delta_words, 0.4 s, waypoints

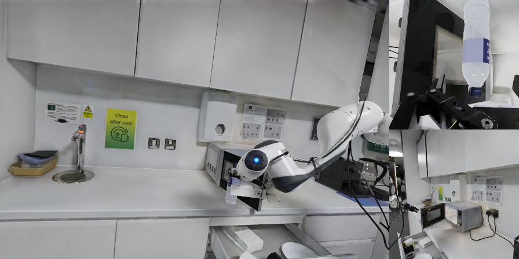R 258 297 887, 13 47 87, -99 3 13, 87. Camera 488, 1 10 99, 99 -12 0

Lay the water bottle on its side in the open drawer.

R left 13 down 8 away 11 tipleft 1 open 1
